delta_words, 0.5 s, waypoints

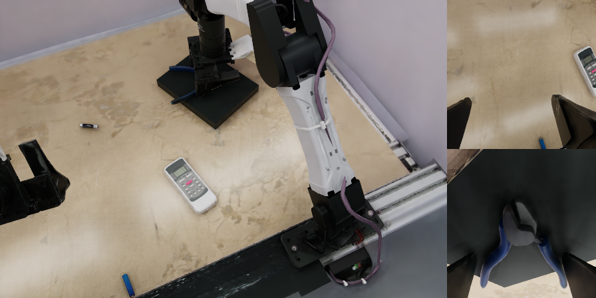R -68 692 623, -1 100 0, 18 0 -98, 94. L -318 548 256, -2 65 76, 96 -20 19, 95. Camera 731, -1 86 52, 100 1 0

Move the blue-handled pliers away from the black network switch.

R right 4 up 1 near 4 tipnear 1 ccw 1 tipright 1 close 85 L right 0
